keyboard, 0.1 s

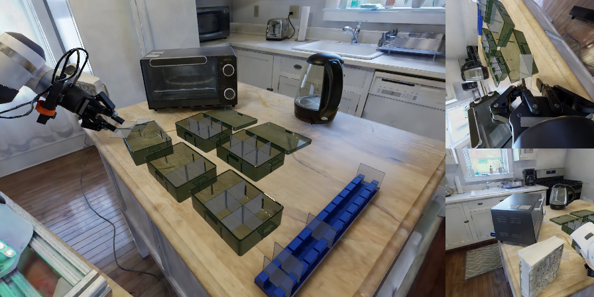R -347 325 660, 76 65 -1, -65 76 -2, 36. Camera 384, -2 54 84, 100 4 0

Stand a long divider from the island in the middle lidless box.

> d3 f1
